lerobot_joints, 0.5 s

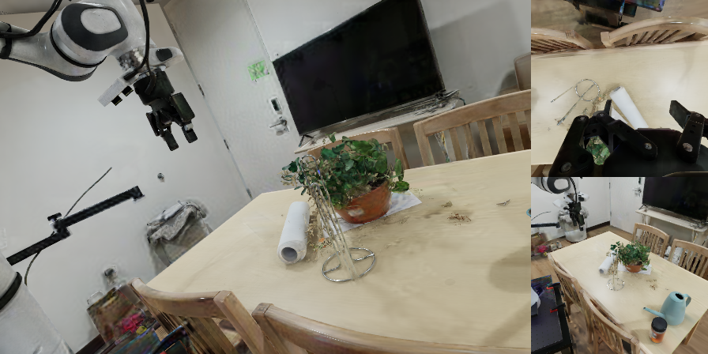R joints 8 -23 12 -136 5 115 5, 403 161 401, 1 -1 -100, -20 98 -1, 84. Camera 167 -559 422, 47 86 -22, 76 -52 -40
{"j1.pos": 8.5, "j2.pos": -22.8, "j3.pos": 12.2, "j4.pos": -135.7, "j5.pos": 4.6, "j6.pos": 114.8, "j7.pos": 5.2, "grip.pos": 100}

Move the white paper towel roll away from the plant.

{"j1.pos": 8.7, "j2.pos": -8.4, "j3.pos": 16.3, "j4.pos": -133.0, "j5.pos": -5.8, "j6.pos": 127.2, "j7.pos": 2.4, "grip.pos": 100}
